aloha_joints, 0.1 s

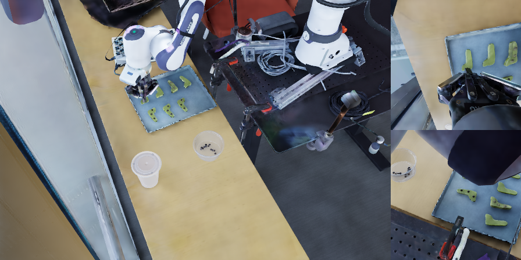R joints -29 63 18 -87 -30 146 -81, 659 -146 31, 0 0 -100, -100 7 0, 3. Camera 849 869 1241, -22 -54 -82, -93 38 0
[-0.504, 1.095, 0.311, -1.523, -0.518, 2.551, -1.419, 0.04]

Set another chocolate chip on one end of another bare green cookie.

[-0.501, 1.104, 0.308, -1.514, -0.518, 2.550, -1.420, 0.00]
